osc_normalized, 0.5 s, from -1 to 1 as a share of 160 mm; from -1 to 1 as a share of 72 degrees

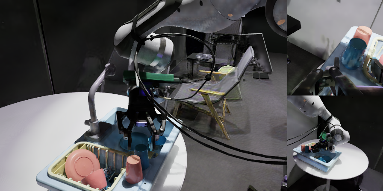R 562 74 136, -41 77 -49, 85 51 8, 53. Camera 344 479 497, 42 -80 -43, -89 -46 0

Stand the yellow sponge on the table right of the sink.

[0.081, -0.109, 0.001, -0.129, -0.189, 0.160, -0.02]
